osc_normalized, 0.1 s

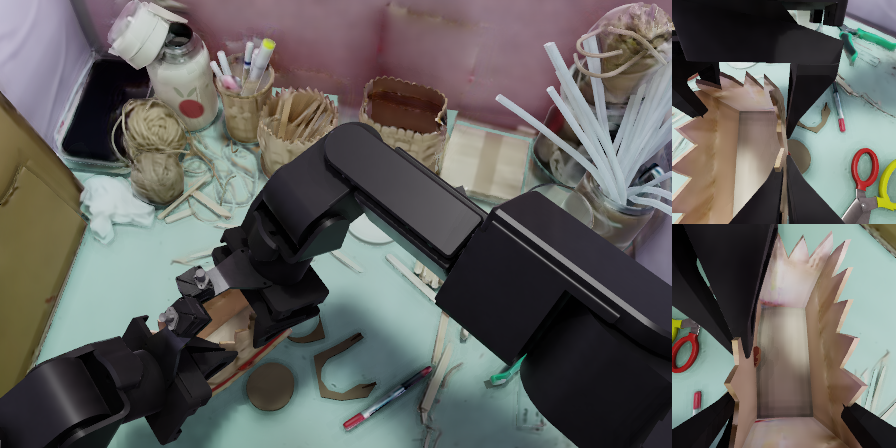R 369 94 117, -32 34 -88, 72 69 1, 58. L 320 104 127, 56 -56 -60, -71 -71 0, 2. Camera 105 -44 812, 49 8 -87, 17 -99 0

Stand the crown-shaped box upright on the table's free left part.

[-0.007, -0.004, -0.006, 0.000, 0.014, 0.002, -0.06, 0.000, 0.000, 0.000, 0.000, 0.000, 0.000, 0.52]
